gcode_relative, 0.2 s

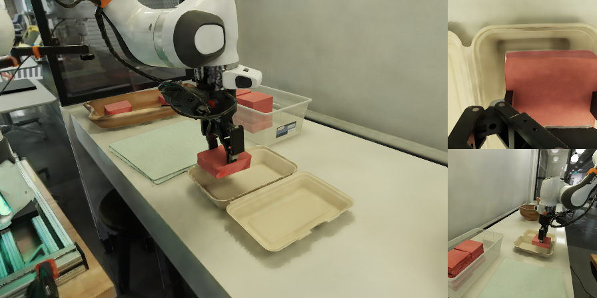R 412 -226 79, 0 -2 -100, 19 98 -2, 78. Camera 25 -689 409, 58 68 -45, 75 -66 -5

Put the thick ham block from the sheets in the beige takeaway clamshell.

G91 G1 X0.1 Y0.3 Z0.5 A-0.1 B-0.2 C-0.3 S37.5
